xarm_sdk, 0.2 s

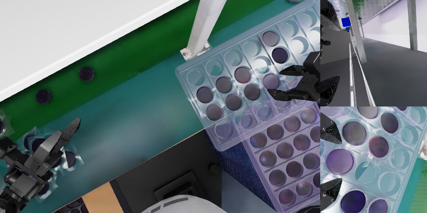R 176 -535 39, 38 18 -91, 42 -91 0, 73. L 354 92 253, 32 -90 29, -25 21 94, 92. Camera 247 -111 794, 6 -3 -100, -48 -88 -1
right.set_servo_cartesian([175.8, -535.4, 38.5, -179.9, -25.2, 25.1])
right.set_gripper_position(668)
left.set_servo_cartesian([354.1, 92.2, 253.2, 72.9, -9.0, 22.3])
left.set_gripper_position(845)

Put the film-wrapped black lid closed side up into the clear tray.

right.set_servo_cartesian([175.5, -532.2, 69.8, -179.9, -25.1, 22.8])
right.set_gripper_position(723)
left.set_servo_cartesian([353.9, 91.9, 253.1, 73.0, -9.0, 22.3])
left.set_gripper_position(847)
